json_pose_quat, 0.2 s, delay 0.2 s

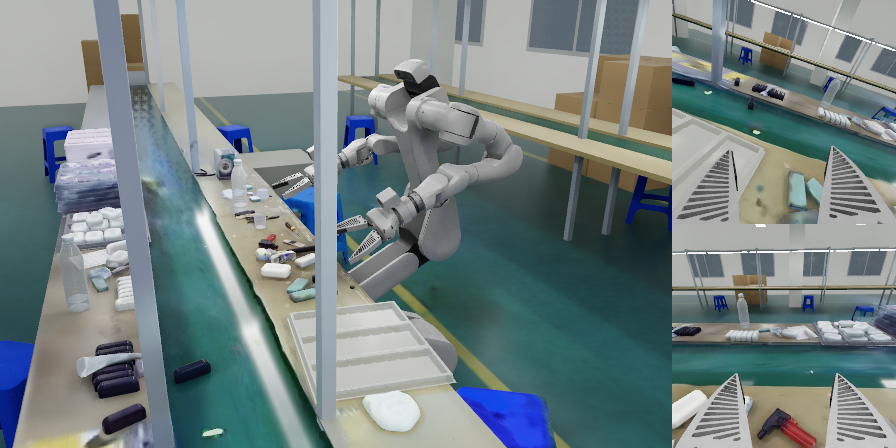R 215 -266 198, 94 -2 -35, -2 -100 0, 119. L 207 260 183, 92 0 -39, 13 -94 31, 119. Base. Camera 815 1678 812, -36 -87 -34, -92 39 0
{"right": {"position": [0.215, -0.266, 0.198], "rotation": [0.005, 0.823, -0.007, 0.568], "gripper": 0.119}, "left": {"position": [0.207, 0.260, 0.183], "rotation": [0.095, 0.820, 0.140, 0.546], "gripper": 0.119}, "base": [0.000, 0.000, 0.000]}

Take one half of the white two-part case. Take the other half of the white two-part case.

{"right": {"rotation": [0.005, 0.822, -0.007, 0.569]}, "base": [0.017, -0.004, 0.000]}
